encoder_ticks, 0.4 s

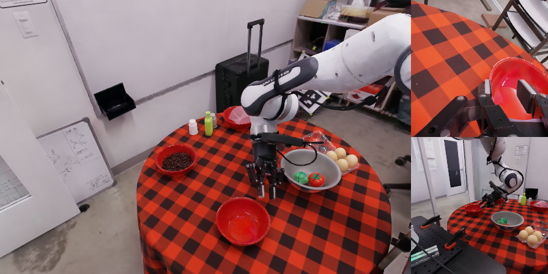R joints -15 65 8 -74 24 89 1, 538 60 99, -58 62 -53, 48 79 39, 32. Camera 292 495 709, 60 -51 -62, -68 -74 -5
1875,2786,2138,1211,2324,3057,2063,32

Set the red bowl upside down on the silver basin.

1885,2799,2139,1184,2326,3098,2054,32
